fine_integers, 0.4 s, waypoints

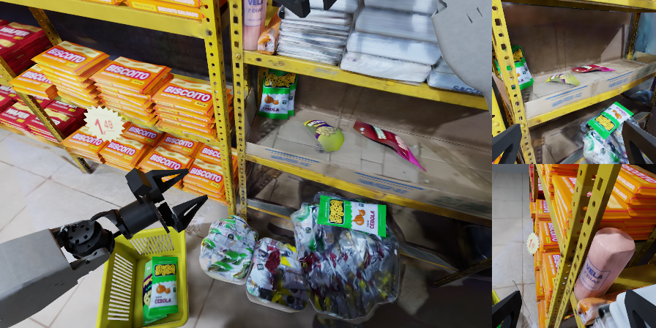R 621 -2 1057, 60 74 -30, 80 -58 17, 84. L 438 173 738, 59 -81 -1, -81 -59 2, 83. Base. Camera 164 59 1182, 60 0 -80, 0 -100 0
62125,-240,105677,-19312,-11444,-15412,8426,43797,17283,73762,16708,-8276,16297,8334,0,0,0

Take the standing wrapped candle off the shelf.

62248,-439,105465,-19762,-11227,-14768,8386,44176,16709,74532,16400,-8495,16456,8412,-1,-6,-4
